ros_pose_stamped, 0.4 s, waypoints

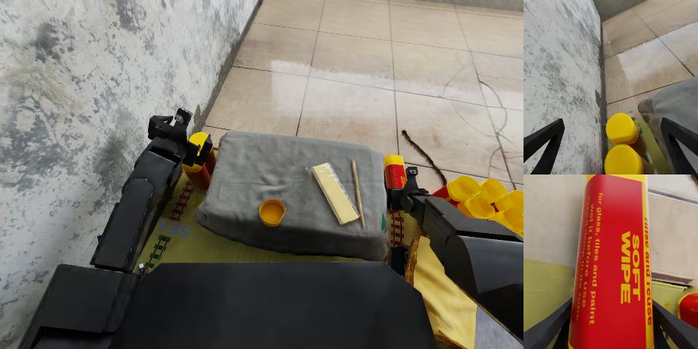R 555 -457 33, 57 -19 -80, -11 -98 15, 65. L 615 205 315, 92 -15 -35, -29 -88 -37, 99. Base. Camera 219 23 775, 49 0 -87, -1 -100 0
right_pose: {position: {x: 0.5546, y: -0.4573, z: 0.0329}, orientation: {x: 0.949, y: -0.028, z: 0.300, w: 0.090}}
right_gripper: {position: 0.0652}
left_pose: {position: {x: 0.6151, y: 0.2055, z: 0.3147}, orientation: {x: -0.789, y: 0.230, z: -0.565, w: 0.069}}
left_gripper: {position: 0.0989}
base: {forward: 0.0000, left: 0.0000, turn_left: 0.000}

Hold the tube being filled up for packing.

right_pose: {position: {x: 0.5558, y: -0.4572, z: 0.0339}, orientation: {x: 0.949, y: -0.026, z: 0.300, w: 0.090}}
right_gripper: {position: 0.0404}
left_pose: {position: {x: 0.6152, y: 0.2056, z: 0.3148}, orientation: {x: -0.789, y: 0.230, z: -0.566, w: 0.068}}
